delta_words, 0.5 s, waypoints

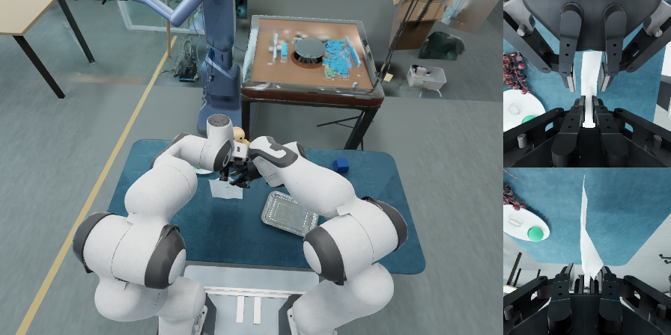R -55 957 593, -73 67 7, -5 5 -100, 33. L -90 946 594, 0 100 -1, -6 -1 -100, 9. Camera 1212, 2 83 56, 100 -2 0

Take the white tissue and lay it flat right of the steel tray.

R near 1 close 33 L up 1 away 3 tipaway 1 close 9
